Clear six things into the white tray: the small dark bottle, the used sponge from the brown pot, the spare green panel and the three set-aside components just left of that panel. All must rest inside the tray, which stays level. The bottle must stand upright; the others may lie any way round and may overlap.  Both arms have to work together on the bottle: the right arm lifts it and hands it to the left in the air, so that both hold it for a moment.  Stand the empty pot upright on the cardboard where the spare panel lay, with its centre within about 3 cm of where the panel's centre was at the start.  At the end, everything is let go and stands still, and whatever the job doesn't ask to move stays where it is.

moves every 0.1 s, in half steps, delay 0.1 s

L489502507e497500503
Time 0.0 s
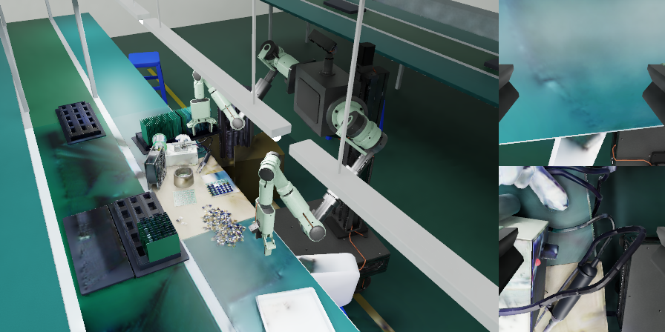C534 R433793760500600502594499535077e481766744 L509789546498600500465500594078e556766546

R499498504 L462510522501498503500e484498513
R499498504 L425520542504496506500e470498529
L392528562504496508500e457494542
L368534581503496510500e446490553
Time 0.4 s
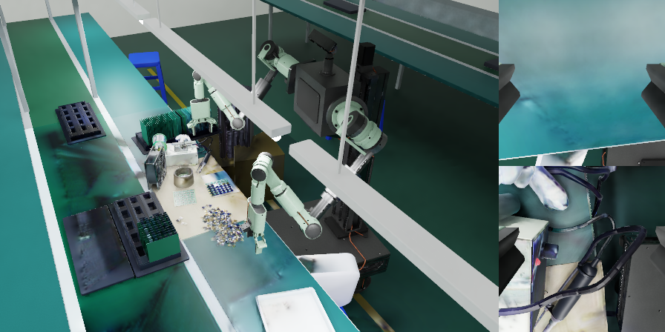C534 R433793760500600502594499535077e481766744 L497793553494600502463496593077e552766551

L350538594500498513500e440486563
L340538603496498516500e437482573
L340536609494500517500e437476579
L343530612490502520500e440472582
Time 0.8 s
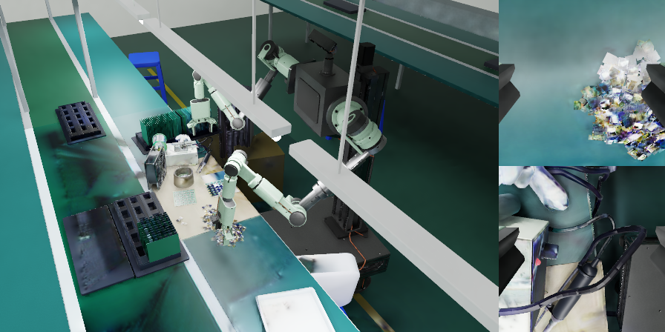C534 R433793760500600502594499535077e481766744 L469800570486599502461493592077e541764563

L351524609487504523500e444468582
L361516604485508522500e451466580
L377506597485508522500e457464576
L395496587485510522500e467466567
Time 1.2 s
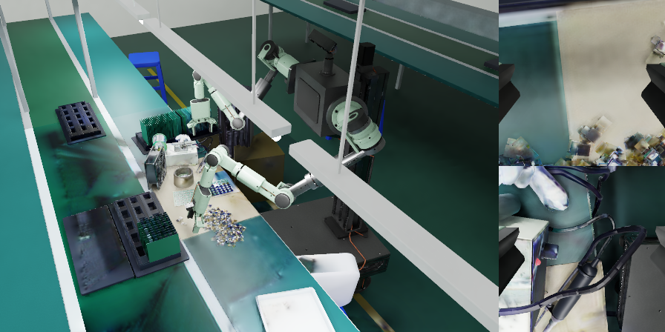C534 R433793760500600502594499535077e481766744 L436807594470595494464495593077e530758580

L418492572487510519500e475472555
L442492553488508515500e483478541
L467494531493506508500e490486522
L488496508e495494509
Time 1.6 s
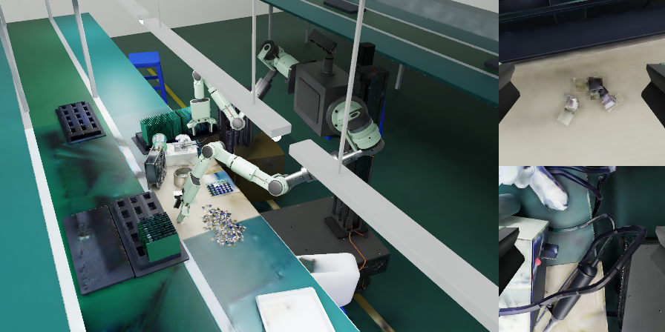C534 R433793760500600502594499535077e481766744 L418806610456589488471499596077e524752592

L496496499
hold
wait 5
L501508498500500500460
L503514499500500500460
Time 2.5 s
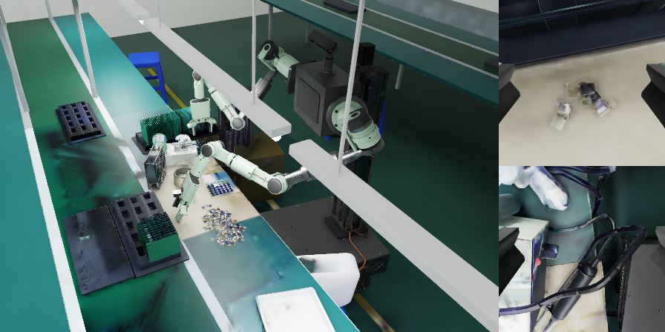C534 R433793760500600502594499535077e481766744 L416806612455588487472499596072e523751593

L503512499500500500469
L501512498500500500489e498496478
L501512498500500500505e495492473
L501512496
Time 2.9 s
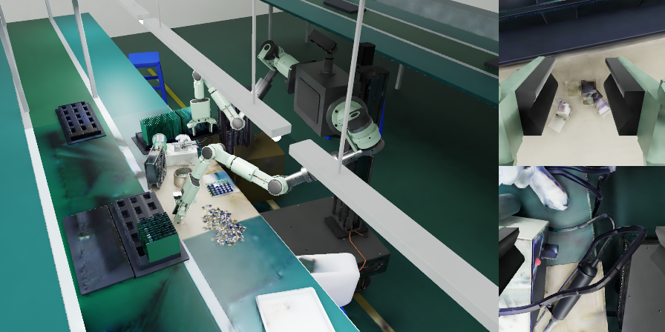C534 R433793760500600502594499535077e481766744 L417809611455588487472500596034e524751591

L501510498
L500508500
L500508500e495492483
L500508500e493490478
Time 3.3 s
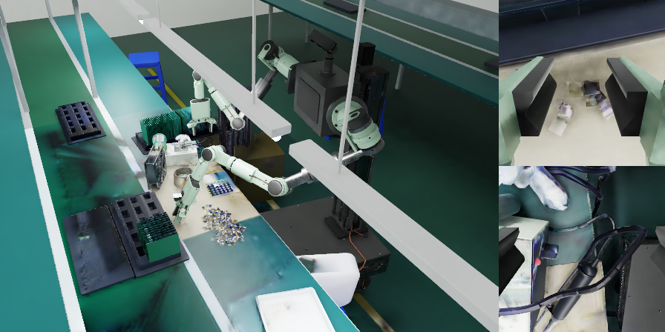C534 R433793760500600502594499535077e481766744 L417811611455588487472500596035e524751590

L499506497
L500504500
L500506500
L500504500
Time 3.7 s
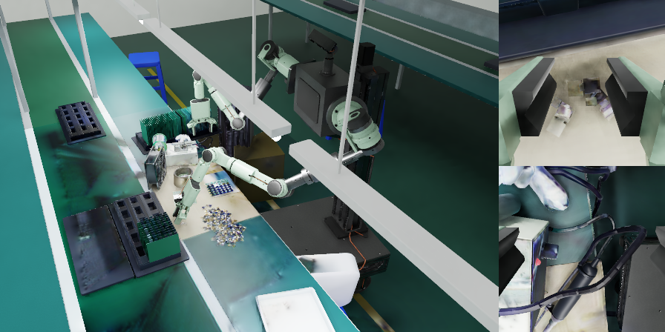C534 R433793760500600502594499535077e481766744 L417812611455588487472500596035e523750587

L500504500e494490481
L500504500e493488478
L501504496
L500504500
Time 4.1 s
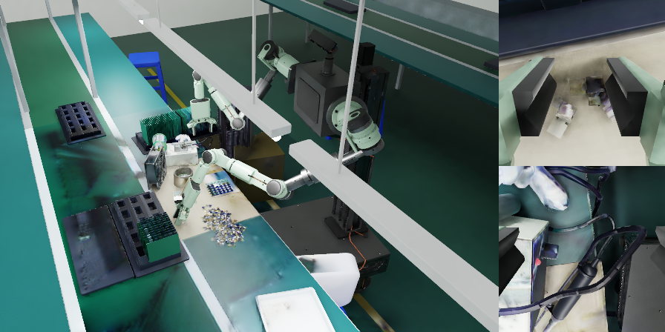C534 R433793760500600502594499535077e481766744 L417813611455589487472500596035e522749585

L500506500
L500504500
L500504500e495490485
Le494488483
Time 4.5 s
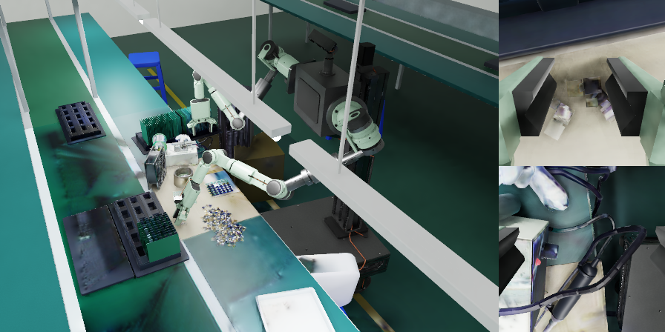C534 R433793760500600502594499535077e481766744 L417814612455588488472500596035e522749585

L500502496
L501504498
L500504500
hold
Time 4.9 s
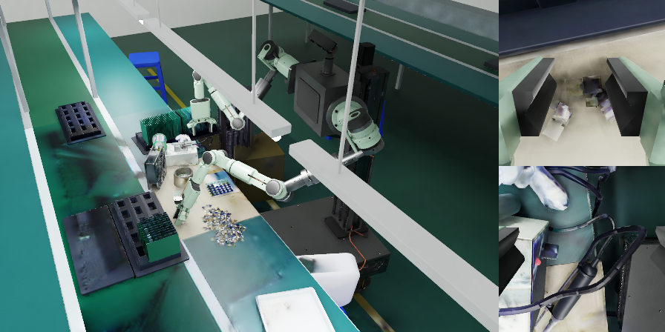C534 R433793760500600502594499535077e481766744 L417814611455588487472500596035e522748583

hold
hold
hold
L500502500
L500504500
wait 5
L500502500500500500495
L500502500500500500495
L500502500500500500495
L502502501500500500495
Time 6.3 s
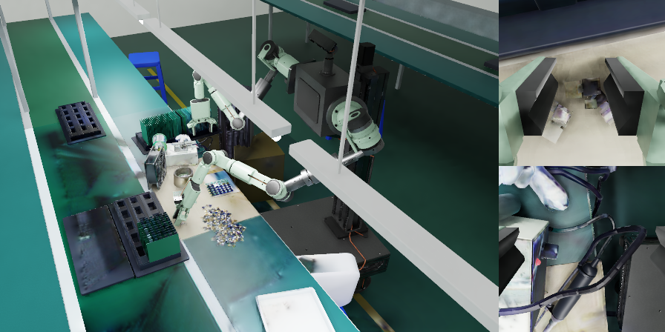C534 R433793760500600502594499535077e481766744 L416814612454588487473500596032e522748583

L502500501500500500495
L502502501500500500495
L502502501500500500495
L502502501501500498495
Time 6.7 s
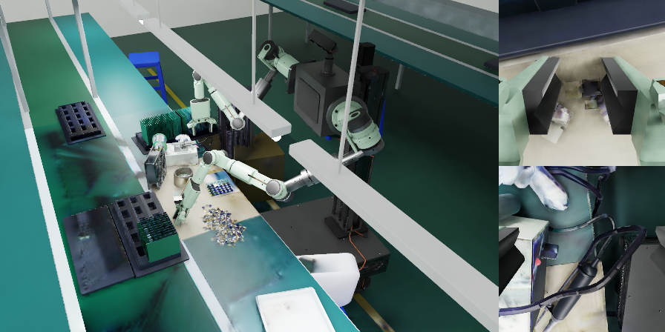C534 R433793760500600502594499535077e481766744 L416814612454588487473500596027e522748583

L502502501501500498495
L502502501500498500495
L502502501500500500495
L503502499500500500495
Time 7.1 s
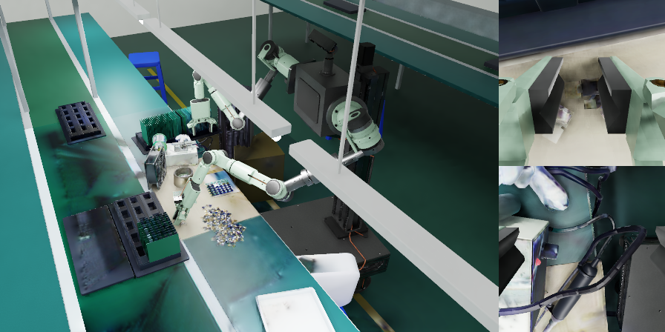C534 R433793760500600502594499535077e481766744 L416814611454588487472500596024e521748583

L501490498500500500509
L500478500
L500482500
L499480502
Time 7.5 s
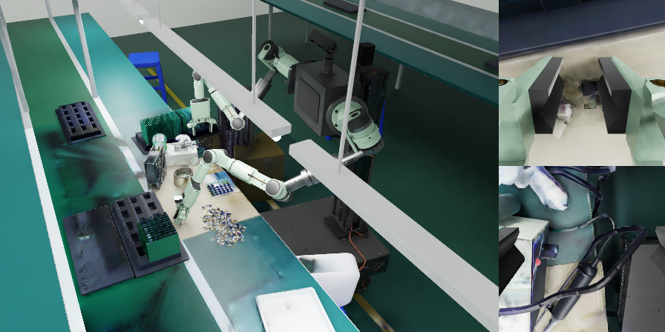C534 R433793760500600502594499535077e481766744 L417813611455588487472500596024e521747582

L500474500
L500472500e487478482
L500472500e487476482
L499470497
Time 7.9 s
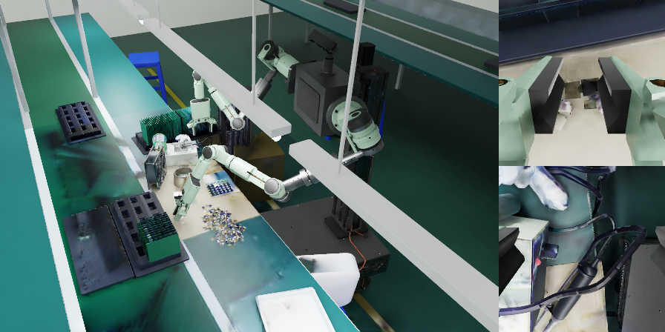C534 R433793760500600502594499535077e481766744 L417807612455588487472500596024e520745581

L498484499
L500496500
hold
hold
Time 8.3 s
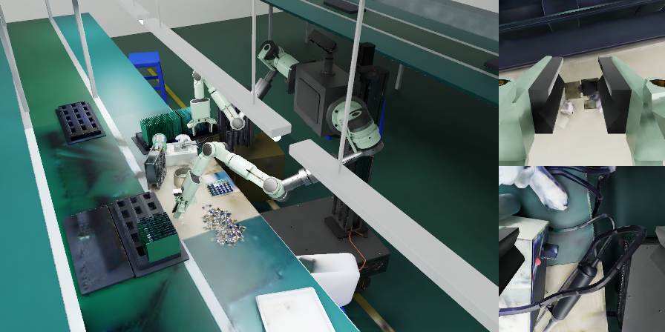C534 R433793760500600502594499535077e481766744 L417804611455588487472500596024e519743580

hold
L501498498e500502500
L507498492502498501500e508510496
L515496482504496501500e517524489
L523494468504494500500e526534486
L528490448506492500500e534544483
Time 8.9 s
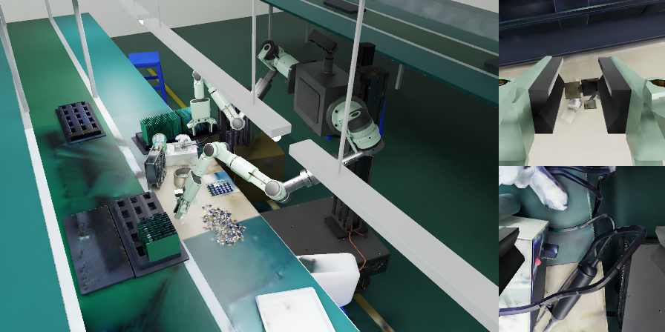C534 R433793760500600502594499535077e481766744 L419803609454588488470498595024e522747578

L535488428508486503500e544554478
L546488400507480505500e554560475
L561490371505476504500e562562476
L577494343504468501500e570562479
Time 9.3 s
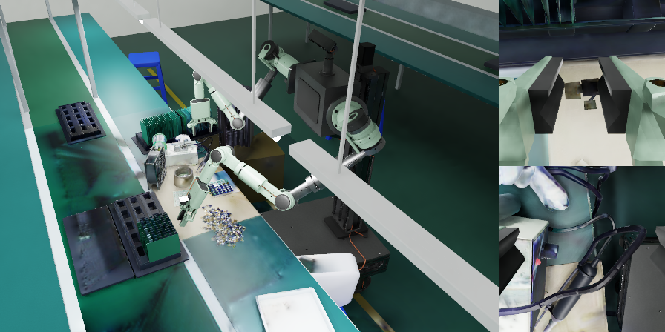C534 R433793760500600502594499535077e481766744 L426800594453588487462493592024e529756574

L601498320504460501500e575562481
L629506302503454499500e582560481
L659514295501450496500e585556484
L688518299500446494500e588552488
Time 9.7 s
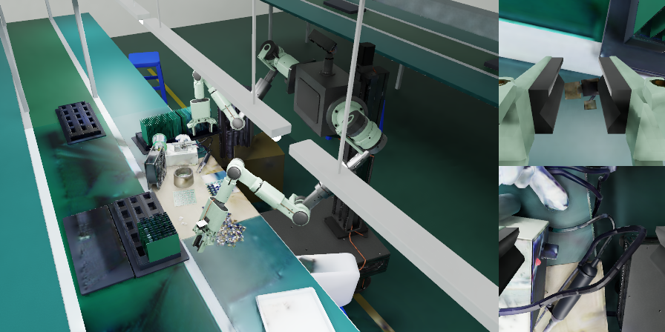C534 R433793760500600502594499535077e481766744 L451799550459588475433490574024e548771570

L713522310499442491500e587544490
L730520334498442489500e586538492
L734516363498446489500e581532496
L725512394500450489500e573526497
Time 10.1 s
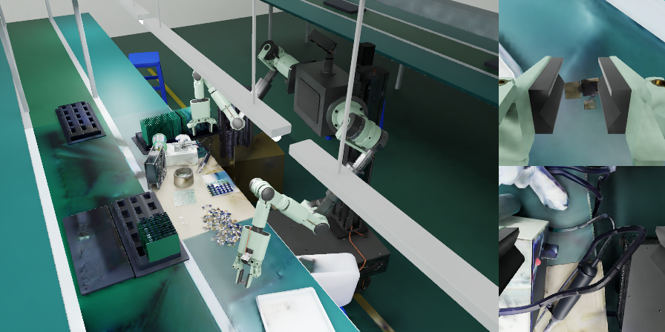C534 R433793760500600502594499535077e481766744 L497803511479589460408496540024e566780568

L704508422500456489500e563520498
L669504447499464491500e551514500
L626502470500472494500e536510501
L573500487500484496500e521506501
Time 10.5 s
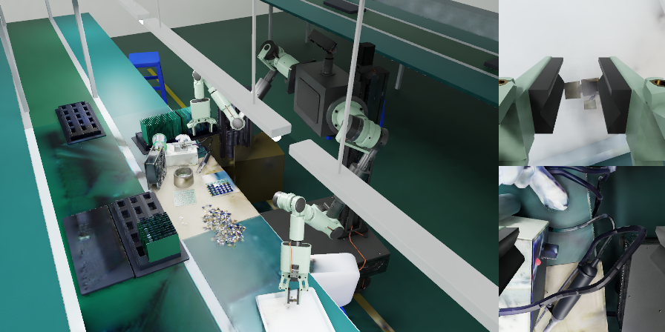C534 R433793760500600502594499535077e481766744 L537804496498590456401503510024e578784567

L527500495e508502501
L507502498
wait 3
L502512501
L502524501
